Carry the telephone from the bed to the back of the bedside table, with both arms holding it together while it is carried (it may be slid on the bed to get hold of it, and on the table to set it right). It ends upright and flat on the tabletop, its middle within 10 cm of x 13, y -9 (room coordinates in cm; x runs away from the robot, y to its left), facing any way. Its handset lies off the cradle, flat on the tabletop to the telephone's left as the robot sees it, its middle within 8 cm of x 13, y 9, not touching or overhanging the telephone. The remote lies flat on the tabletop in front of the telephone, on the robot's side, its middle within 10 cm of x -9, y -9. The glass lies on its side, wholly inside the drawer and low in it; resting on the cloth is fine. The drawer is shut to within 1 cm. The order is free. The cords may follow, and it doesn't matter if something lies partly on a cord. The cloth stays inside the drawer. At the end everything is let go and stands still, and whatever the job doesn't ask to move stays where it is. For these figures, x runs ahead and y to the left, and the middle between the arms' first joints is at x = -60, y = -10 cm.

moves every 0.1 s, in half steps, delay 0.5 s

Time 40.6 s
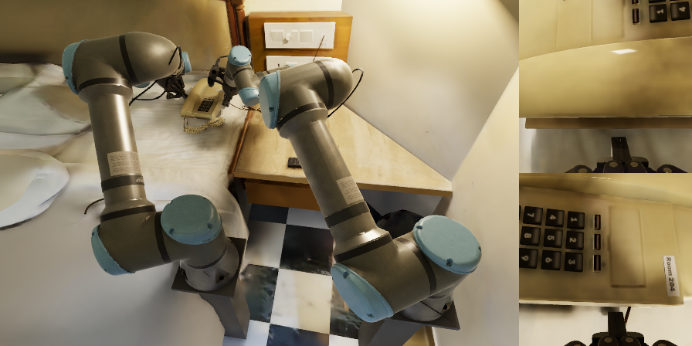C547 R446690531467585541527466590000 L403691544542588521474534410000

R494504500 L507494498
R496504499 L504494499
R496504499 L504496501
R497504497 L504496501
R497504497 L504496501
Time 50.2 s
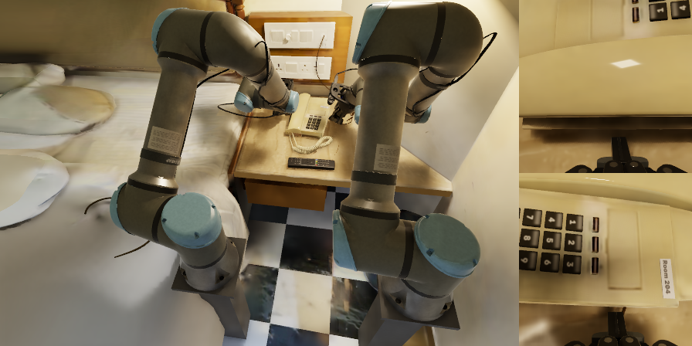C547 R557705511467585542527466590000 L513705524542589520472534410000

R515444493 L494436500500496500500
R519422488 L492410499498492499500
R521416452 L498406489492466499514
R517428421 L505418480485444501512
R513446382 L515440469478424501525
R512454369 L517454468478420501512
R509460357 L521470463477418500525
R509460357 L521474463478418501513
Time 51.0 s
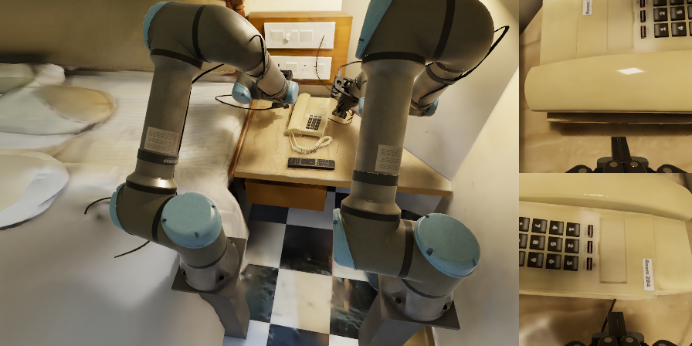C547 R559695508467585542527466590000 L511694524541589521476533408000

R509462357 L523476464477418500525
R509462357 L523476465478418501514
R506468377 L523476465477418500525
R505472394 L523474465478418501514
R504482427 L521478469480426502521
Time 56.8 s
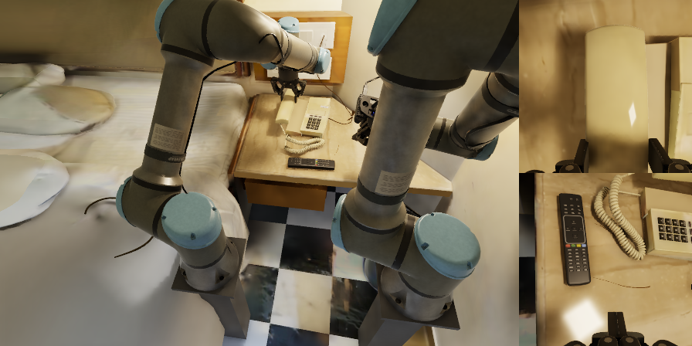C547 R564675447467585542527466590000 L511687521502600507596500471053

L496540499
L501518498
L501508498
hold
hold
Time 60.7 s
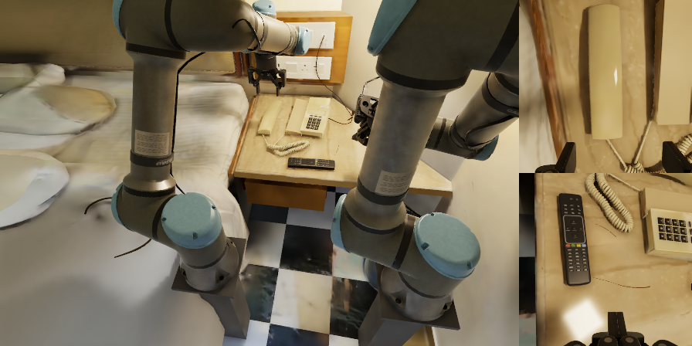C547 R564675447467585542527466590000 L493670509500600501596500471075

hold
hold
hold
hold
hold
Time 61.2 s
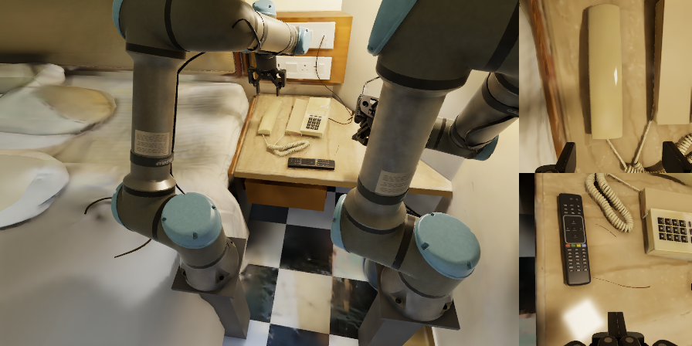C547 R564675447467585542527466590000 L493670509500600501596500471075

hold
hold
hold
hold
hold
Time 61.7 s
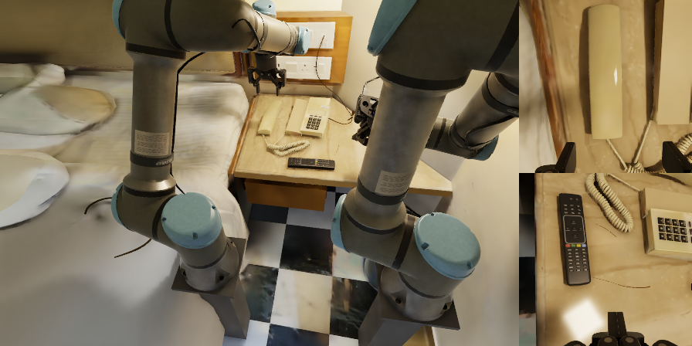C547 R564675447467585542527466590000 L493670509500600501596500471075

done
